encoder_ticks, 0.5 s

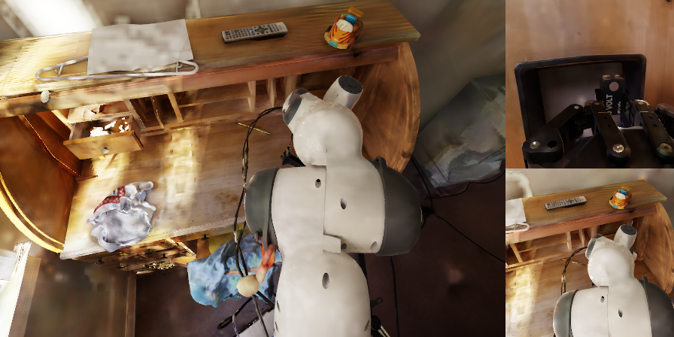R joints -26 39 -21 -96 30 139 52, 486 525 264, 1 19 -98, 41 89 18, 28. Camera 3 179 1026, 26 42 -87, 85 -53 0
1751,2491,1807,957,2391,3627,2638,28

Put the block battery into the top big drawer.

1759,2475,1796,949,2379,3609,2652,0
